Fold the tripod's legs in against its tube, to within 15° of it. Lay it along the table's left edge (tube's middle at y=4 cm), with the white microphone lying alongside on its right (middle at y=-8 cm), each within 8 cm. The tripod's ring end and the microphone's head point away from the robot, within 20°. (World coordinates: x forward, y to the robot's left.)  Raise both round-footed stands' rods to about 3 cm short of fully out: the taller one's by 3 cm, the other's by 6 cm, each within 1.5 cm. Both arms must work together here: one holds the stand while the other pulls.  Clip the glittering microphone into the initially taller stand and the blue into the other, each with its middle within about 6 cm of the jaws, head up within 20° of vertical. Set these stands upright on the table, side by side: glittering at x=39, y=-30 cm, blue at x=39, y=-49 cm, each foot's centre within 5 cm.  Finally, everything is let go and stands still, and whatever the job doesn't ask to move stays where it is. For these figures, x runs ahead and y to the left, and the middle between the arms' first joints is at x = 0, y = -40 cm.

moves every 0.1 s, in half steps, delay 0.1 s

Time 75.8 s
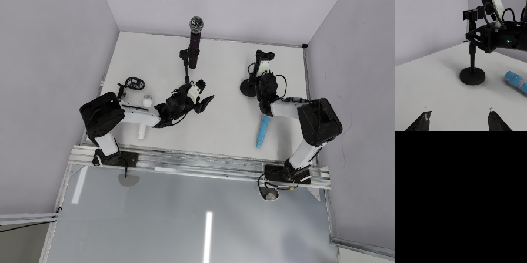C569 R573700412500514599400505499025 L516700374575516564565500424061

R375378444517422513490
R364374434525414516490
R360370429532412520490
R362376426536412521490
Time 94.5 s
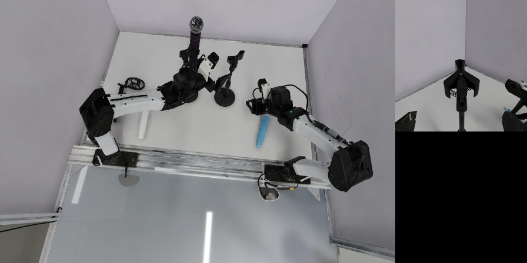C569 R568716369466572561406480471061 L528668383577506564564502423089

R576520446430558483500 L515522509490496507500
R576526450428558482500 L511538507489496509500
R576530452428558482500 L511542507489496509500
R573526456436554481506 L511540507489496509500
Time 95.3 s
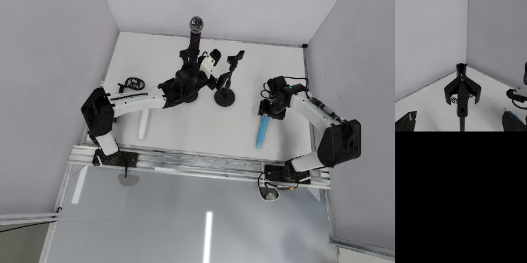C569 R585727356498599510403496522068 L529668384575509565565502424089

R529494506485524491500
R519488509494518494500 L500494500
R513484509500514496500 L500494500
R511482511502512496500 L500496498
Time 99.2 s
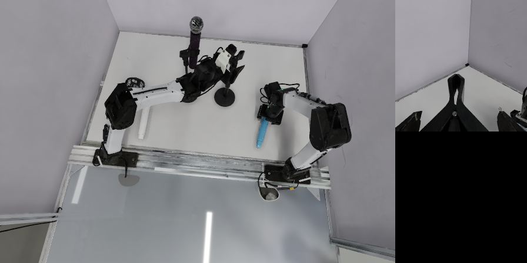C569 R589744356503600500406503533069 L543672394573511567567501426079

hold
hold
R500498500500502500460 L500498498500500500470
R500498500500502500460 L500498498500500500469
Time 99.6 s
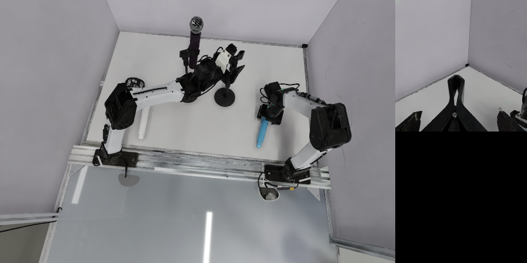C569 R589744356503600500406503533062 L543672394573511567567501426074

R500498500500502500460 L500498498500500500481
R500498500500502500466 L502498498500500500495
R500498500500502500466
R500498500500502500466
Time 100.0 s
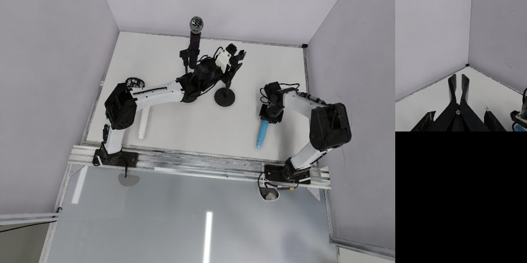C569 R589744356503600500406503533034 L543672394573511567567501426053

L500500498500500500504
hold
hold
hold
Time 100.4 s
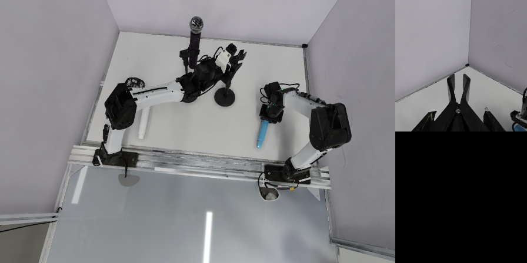C569 R589744356503600500406503533034 L543672394573511567567501426052

hold
hold
L498500498500500500490
L494500496
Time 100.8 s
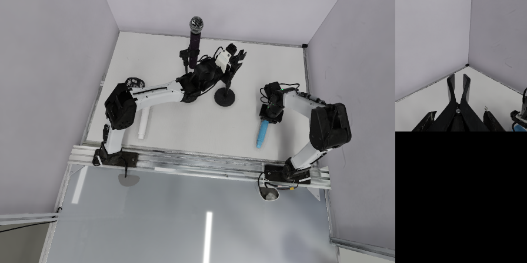C569 R589744356503600500406503534034 L543672394573511567567501426051

L491500493500500500483
L489500493500500500487
L487502489500500500483
L483502489500500500489
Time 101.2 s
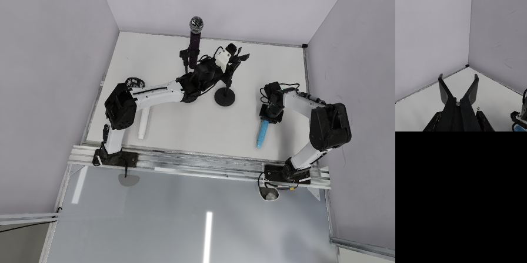C569 R589744356503600500406503534034 L543671394573510567568501426035

L485502489500500502467
L485502493500500502472
L487502493498500502472
L487502493498500502473
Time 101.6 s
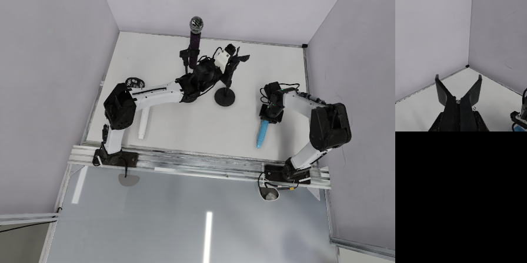C569 R589744356503600500406503534034 L542671393573510567568500426029

L489502493
L487502493
L490502495
L492502495
L496500498
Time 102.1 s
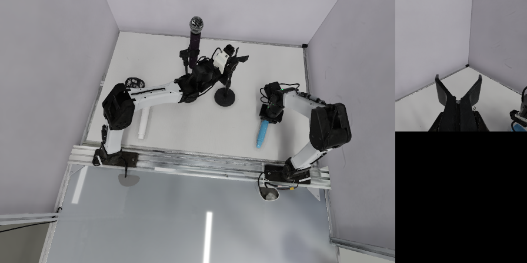C569 R589744356503600500406503534034 L541672393573510567568500426029

hold
hold
hold
R503472486496498498490
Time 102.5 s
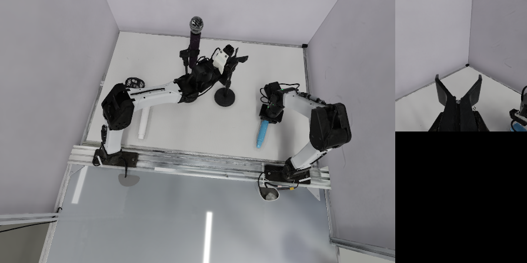C569 R589744356503600500406503534034 L541672393573510567568500426029

R508446469488498497490
R501406490500492498490
R493374513514486503490
R476354556545470509490
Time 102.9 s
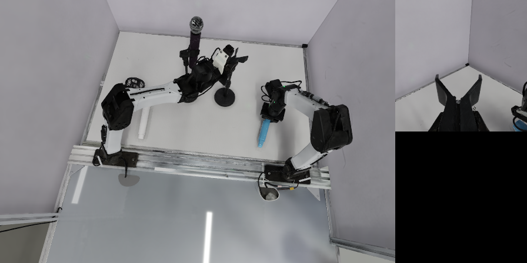C569 R590737356503600499406503534034 L541672393573511567567500426029

R465350587569456511490
R457354598579448512490
R450354604585444511490
R445346613589444513490
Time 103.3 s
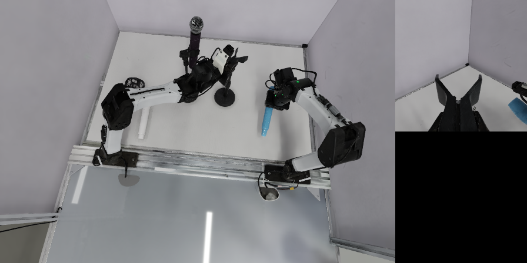C569 R586715367496596528402490518034 L541672393573511567567500426029

R437334615596442517490
R435324613598440518490
R432312612602440520490
R438302609606440520490
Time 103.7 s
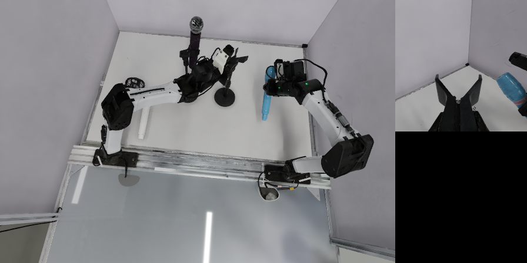C569 R580698381480579558402483490034 L541672393573511567567500426029

R438294605608442520490
R438290599610444518490
R435288593612444517490
R420314584603450514490
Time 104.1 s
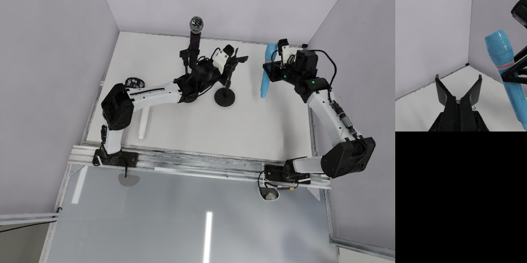C569 R574676395459547578409484462034 L541672393573511567567500426029

R409342571593454513490
R401378548577462510490
R396398530565466507490
R409420511551472506490
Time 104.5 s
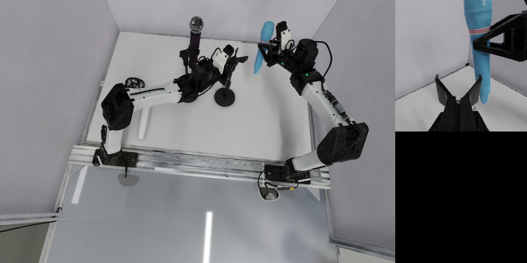C569 R564662408444519581417494445034 L541672393573511567567500426029

R426436504538478503490
R456446499530486504490
R472452498526488502490
R482454497524490502490
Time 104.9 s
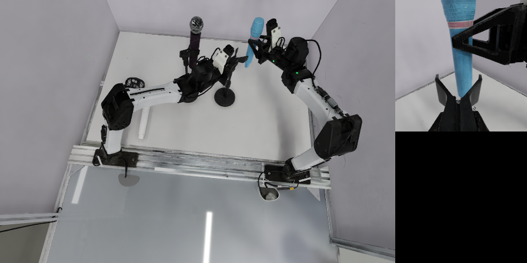C569 R555659409438511578422498438034 L541672392573511567567500426029

R484458497522492502490
R484460497520492500490
R484462497520492500490
R486466497518492501490
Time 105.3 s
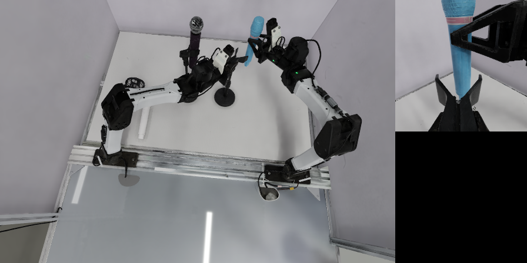C569 R555658409437508578422500437034 L541672392573511567567500426029

R488474495514494501490
R492484497508496501490
R496490498
hold
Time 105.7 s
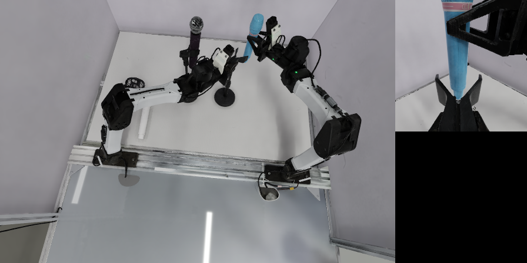C569 R553654409435503576424504435034 L541672392573511567567500426029

hold
R502506502
R502506502
R502506502
R502506502
R502506502
R502504500
R502504500
R502504500
R502504500
R500504500
R500504500
R500504500
hold
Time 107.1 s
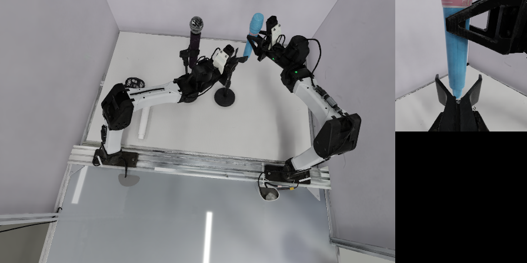C569 R553653409435502576425504435034 L541672392573511567567500426029

hold
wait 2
R495502492500502500490
R489504485498504500490
R482504477
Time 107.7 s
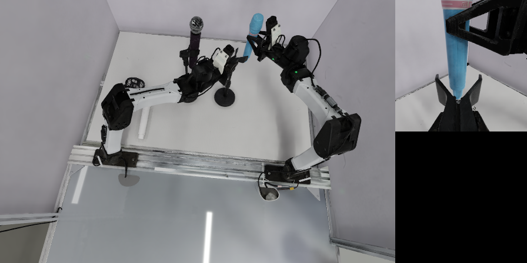C569 R552654409434503575425504434034 L541672392573511567567500426029

R480504471
R484504469
R487502467
R489498467
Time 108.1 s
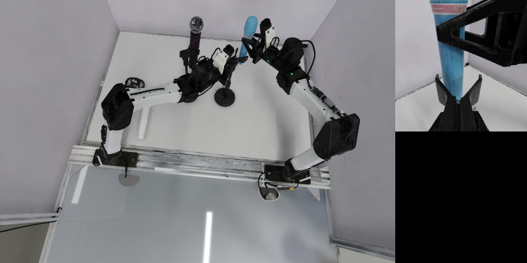C569 R547655406434504575425504434034 L541672392573511567567500426029

R489496467
R489498467
R489500467500502502490
R496500474
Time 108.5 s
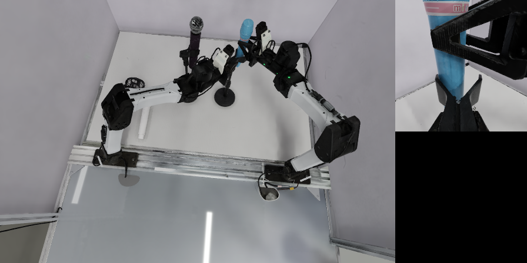C569 R543655403434504575425504434034 L541672393573511567567500426029

R502498480
R505498486
R505498484
R505498484
R505498484
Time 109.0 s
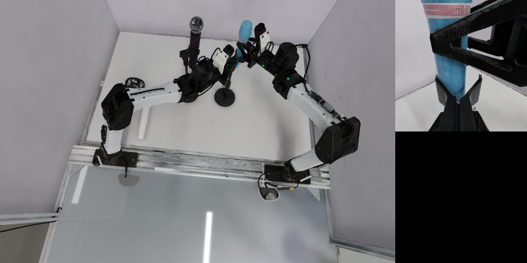C569 R543655402434504575425503434034 L541672393573511567568500426029

R505494488
R506490494
R506492500
R504498502
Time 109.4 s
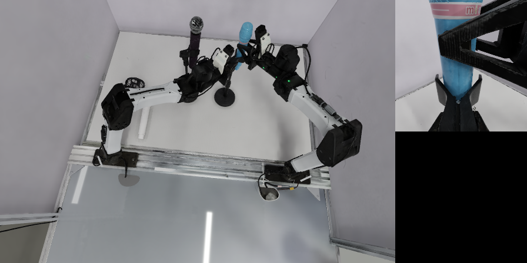C569 R543655400434504575425503434034 L541672393573511567568500426029

hold
hold
hold
hold
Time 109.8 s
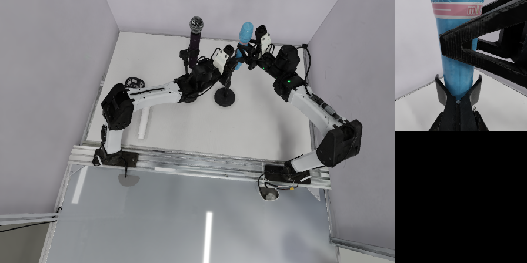C569 R543655400434504575425503434034 L541672393573511567568500426029

hold
hold
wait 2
L502500500502500500540
L500500500502500500540
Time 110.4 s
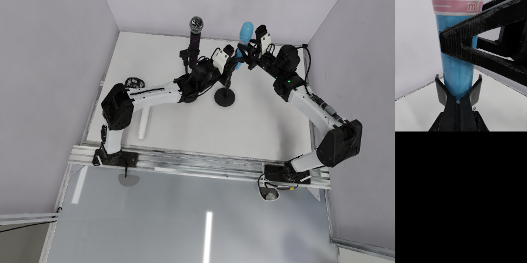C569 R543654400434503575425503434034 L541672393573511567568500426030

L500500500502500500540
R498502498 L500504500498500500516
R496502498 L500510500498500502512
R496502498 L500510500496500502506
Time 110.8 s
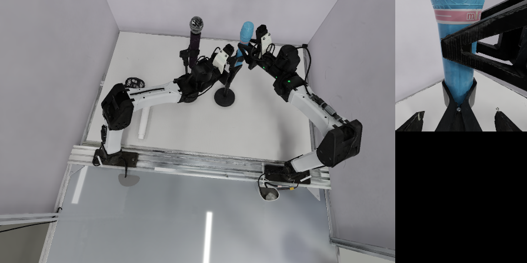C569 R544654400435503576424503435034 L541670393573509568568501426077

L500510500
L500510500
L500510498
L500510498
L500510500
L500508500
L500506500
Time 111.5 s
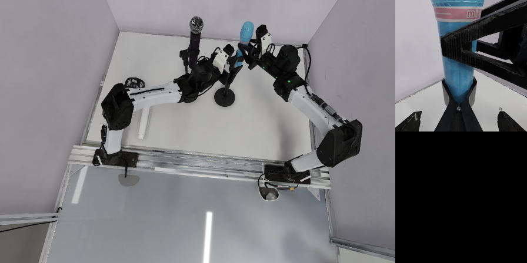C569 R544654400435503576424503435034 L540671393573510568568501426080

L500504500
hold
R500502500500500498532 L481494483500500498500
R500502500500500498532 L459488467502498496500
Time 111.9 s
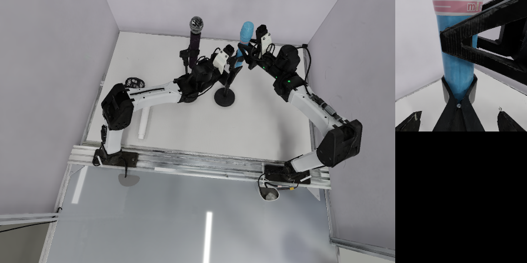C569 R544654400435503576424503435034 L540672393573511567568501426080

R500502500500500498530 L431486441
L412462421505500492500
R513504481498498498500 L387444411507500487500
R525504462496496498500 L369444412507500485500
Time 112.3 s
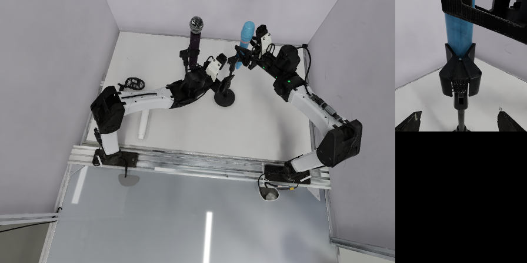C569 R544654400435503576424503435065 L531677385573517566567502426080

R547506434496496498500 L351468419505498490500
R566502417496496498500 L348488424504498494500
R575498410 L356502429
R575498410 L364510434502498500500
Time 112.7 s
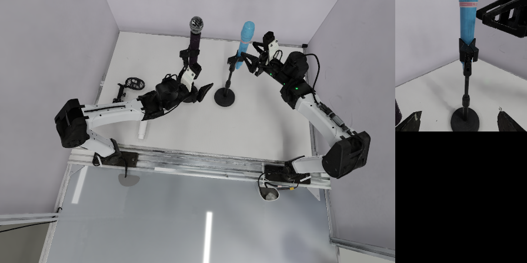C569 R550654391434503575425503434065 L508672371574513566567501426080

R564508421496498498500 L385512445
R557518433492498497500 L402520453
R543524457492500497500 L427520468498498504500
R534526473492502497500 L448526478498498504500
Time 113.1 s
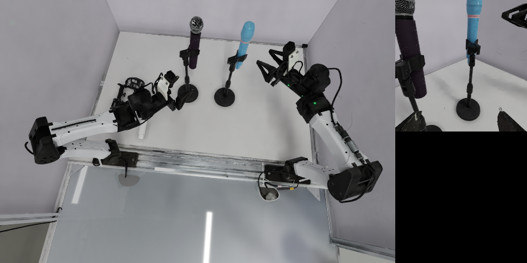C569 R562649378434500575425505434065 L490668362574508567567500426080

R519530488492502497500 L471528490
R508530497492500497500 L486532497498498506500
R502528502492500497500 L494530500496498506500
R502526502492500499500 L496528500498498506500
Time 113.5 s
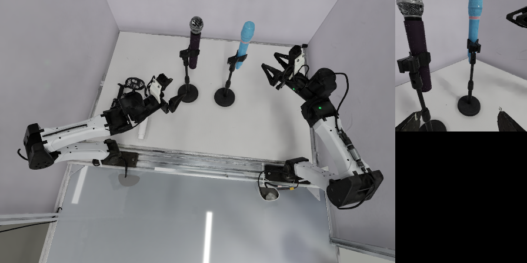C569 R564649375434500576425505435065 L485668360574508567567500426080

R504526504492502499500 L496524500
R504526504492502499500 L496522500
R504520504494502498500 L496518502
R502512502 L496508502
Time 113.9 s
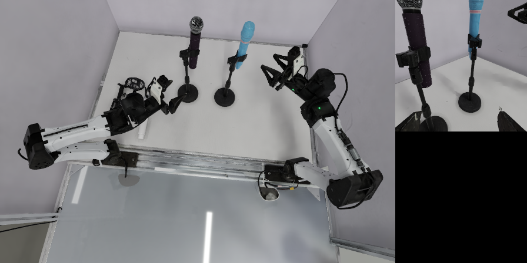C569 R565651375434502575425503434065 L485671360574510567567500426080

R502506502
hold
L500496500
L500494500
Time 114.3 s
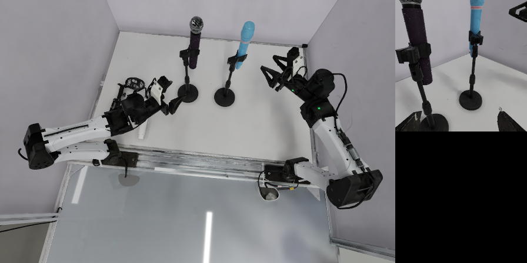C569 R565652375435503576424503435065 L485672360573511567568501426080

L500494500
L500494500
L500494500
L500496500
L500496500
L500496500
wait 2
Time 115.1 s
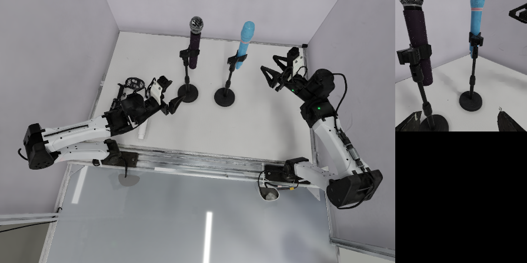C569 R565652375435503576424503435065 L485672360573510567568500426080

hold
hold
hold
hold
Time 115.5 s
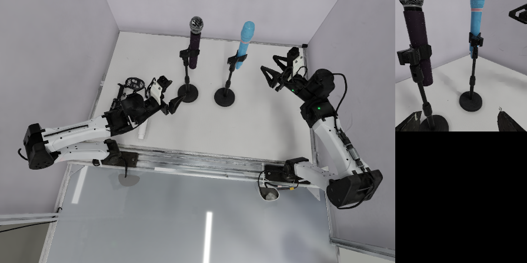C569 R565652375435503576424503435065 L485672360573510567568501426080

hold
hold
hold
hold
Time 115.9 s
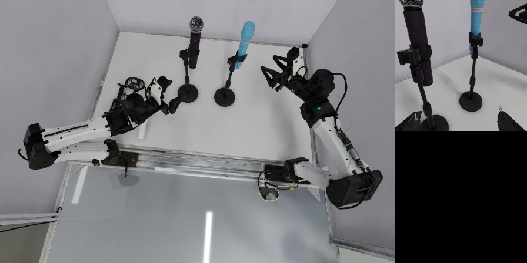C569 R565652375435503576424503435065 L485672360573510567568501426080

hold
hold
hold
hold
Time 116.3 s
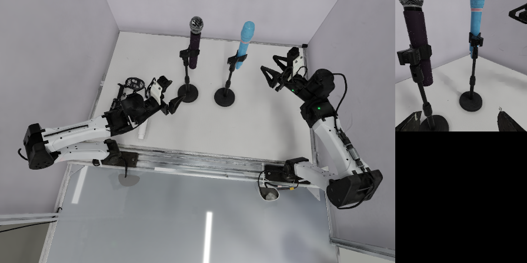C569 R565652375435503576424503435065 L485672360573510567568501426080

done
